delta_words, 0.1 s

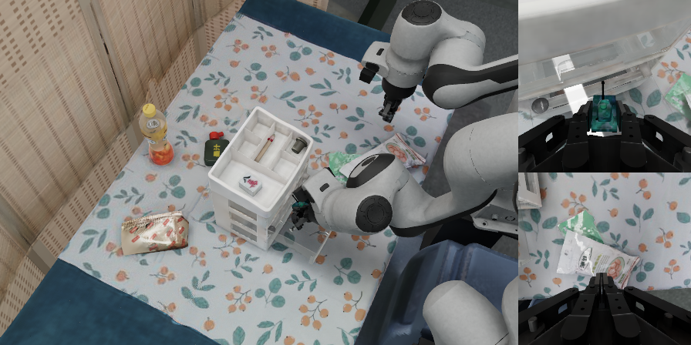R 303 1113 798, 0 100 0, 50 0 86, 1. L 102 1215 607, -32 83 46, 77 -6 63, 28. Camera 1327, 0 87 50, 100 0 0

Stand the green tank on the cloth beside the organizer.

R right 0 close 1 L right 25 up 6 near 14 tipaway 0 close 28
